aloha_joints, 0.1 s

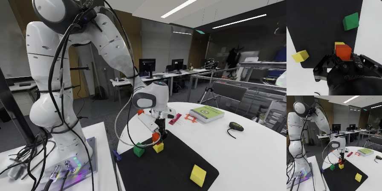R joints 6 11 -24 -144 11 154 -32, 437 -155 92, -1 0 -100, -6 100 0, 50. Camera 174 -492 540, 42 83 -37, 88 -46 -3
[0.101, 0.189, -0.412, -2.518, 0.197, 2.681, -0.555, 0.58]

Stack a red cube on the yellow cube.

[0.102, 0.192, -0.409, -2.518, 0.215, 2.688, -0.570, 0.12]
